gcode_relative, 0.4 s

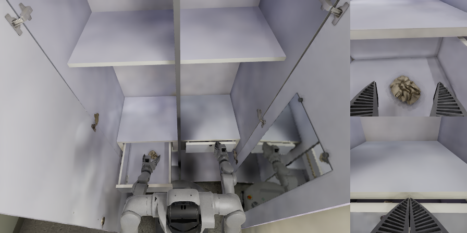R 540 -302 -10, 88 1 -48, 1 -100 0, 0. L 463 237 -77, 80 -5 -60, -7 -100 0, 119. Camera -144 10 1375, 57 2 -82, -1 -100 -3

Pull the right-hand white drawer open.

T1 G91 G1 X-13.7 Y-0.4 Z-4.0
T2 G91 G1 X0.0 Y0.0 Z0.0 A0.0 B0.0 C0.0 S119.7
